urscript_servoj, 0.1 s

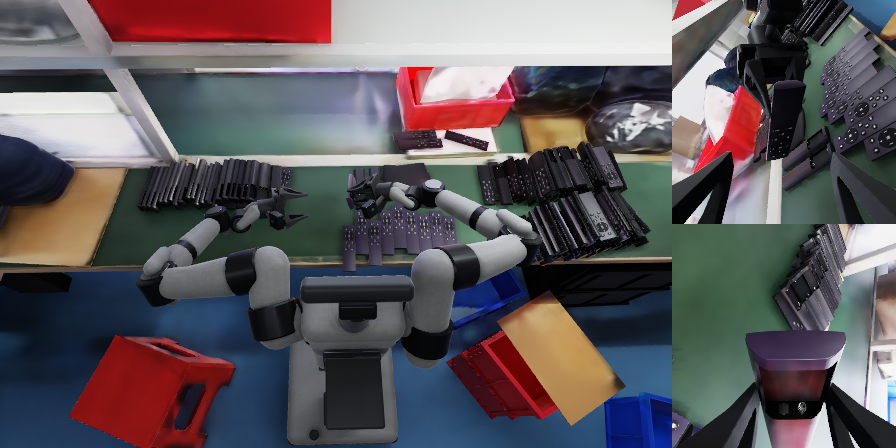R joints -49 56 -66 -100 -16 -32 -15, 428 -37 180, 21 84 -49, 51 33 79, 41. L joints -23 72 -43 -105 -4 -59 -13, 378 110 219, 16 -98 -12, -61 0 -79, 63. Camera -184 47 1194, 45 -3 -89, -4 -100 1
servoj([-0.8563, 0.9688, -1.1569, -1.7460, -0.2873, -0.5601, -0.2684]) # right
rq_move(139) # right
servoj([-0.4087, 1.2513, -0.7579, -1.8258, -0.0622, -1.0279, -0.2327]) # left
rq_move(76) # left

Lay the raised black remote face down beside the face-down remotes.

servoj([-0.8819, 0.9063, -1.1459, -1.6860, -0.3628, -0.5448, -0.3511]) # right
rq_move(169) # right
servoj([-0.4154, 1.4330, -0.7988, -1.9771, -0.0878, -0.9648, -0.1130]) # left
rq_move(75) # left
